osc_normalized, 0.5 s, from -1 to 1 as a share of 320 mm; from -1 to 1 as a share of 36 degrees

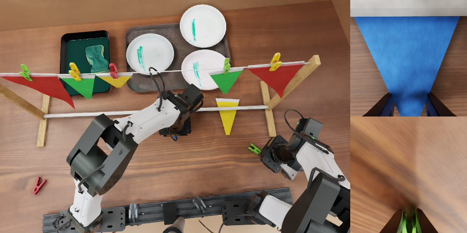R 182 -311 16, 17 20 -96, -75 66 0, 12. L 278 -17 13, 0 0 -100, 0 -100 0, 29. Camera 50 -6 853, 32 -2 -95, -5 -100 0

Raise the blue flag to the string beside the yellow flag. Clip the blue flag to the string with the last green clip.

[0.001, -0.001, 0.094, -0.003, -0.006, 0.003, 1.00, -0.099, 0.003, 0.022, -0.001, -0.004, 0.001, 0.70]
